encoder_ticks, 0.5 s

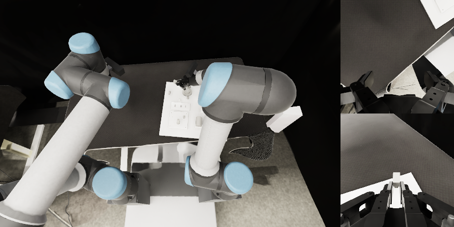R joints -193 -70 128 -165 -43 -67, 557 -56 118, 36 67 -65, 88 -48 0, 11. L joints -204 -116 116 -88 -89 18, 331 257 312, -2 3 -100, -67 -74 -1, 85. Camera -96 3 949, 47 0 -88, -4 -100 -2
-144,1252,3504,167,1556,1291,11,-268,734,3368,1041,1038,2256,85

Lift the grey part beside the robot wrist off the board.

-143,1250,3500,172,1558,1287,0,-270,740,3364,1039,1037,2244,85
